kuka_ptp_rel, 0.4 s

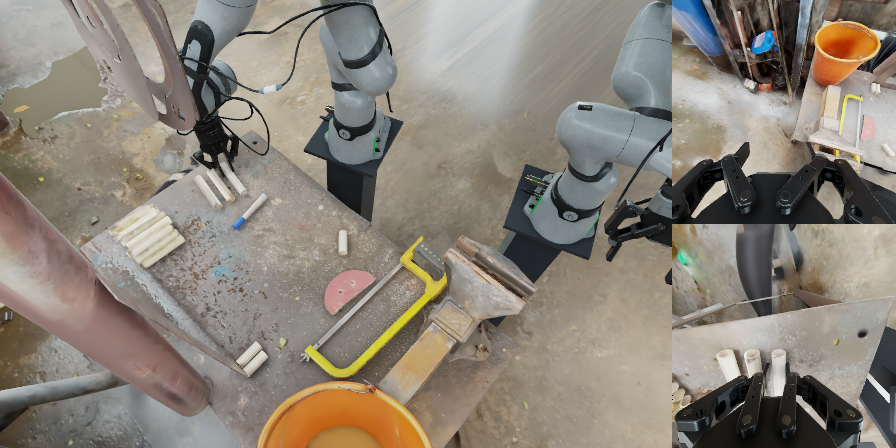R joints -34 12 -20 -149 41 144 26, 245 -595 20, 16 29 -94, -88 48 0, 28. L joints 3 -63 7 -160 3 124 7, 348 358 396, 47 0 -88, -2 -100 -1, 90. Camera 876 62 1100, -47 -23 -85, -44 90 0

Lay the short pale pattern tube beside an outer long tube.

R: PTP_REL {A1 -0.02, A2 -0.18, A3 -0.11, A4 -0.04, A5 -0.28, A6 -0.13, A7 0.17}
R: GRIP(27.7)
